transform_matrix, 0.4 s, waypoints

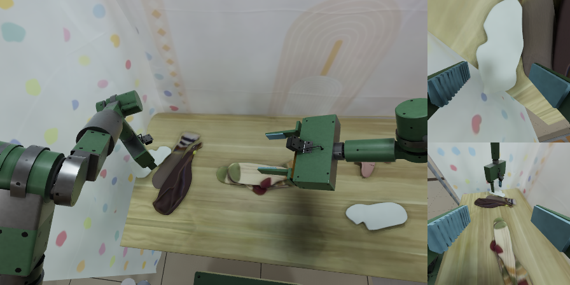R 473 -21 244, 14 85 -50, 99 -17 0, 86. L 520 375 48, 0 0 -100, -72 -69 0, 86. Camera 221 16 817, 42 15 -89, 11 -99 -12
right matrix: 0.086 0.986 0.142 0.473 0.492 -0.166 0.855 -0.021 0.866 -0.004 -0.499 0.244; gripper: 0.086
left matrix: 0.694 -0.720 0.001 0.520 -0.720 -0.694 0.000 0.375 0.001 -0.001 -1.000 0.048; gripper: 0.086

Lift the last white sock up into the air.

right matrix: 0.086 0.986 0.143 0.473 0.491 -0.167 0.855 -0.021 0.867 -0.003 -0.499 0.244
left matrix: 0.702 -0.712 0.000 0.521 -0.712 -0.702 -0.001 0.378 0.001 0.000 -1.000 0.019
